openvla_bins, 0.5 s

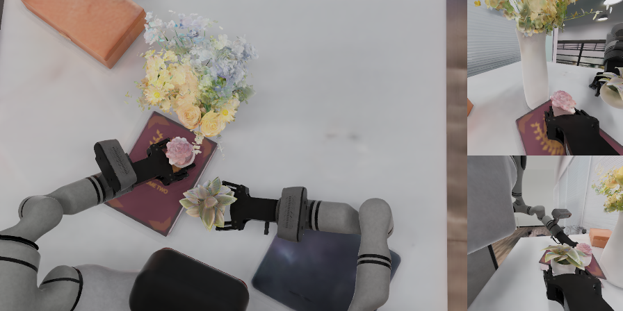R -36 100 1248, -93 -6 37, 14 -97 18, 60. L -110 2 1303, 75 -31 58, 48 87 -15, 52. Camera 1344, 0 -18 -98

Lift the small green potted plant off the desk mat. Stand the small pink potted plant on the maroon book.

117 130 126 128 126 117 189 129 127 127 128 129 128 43
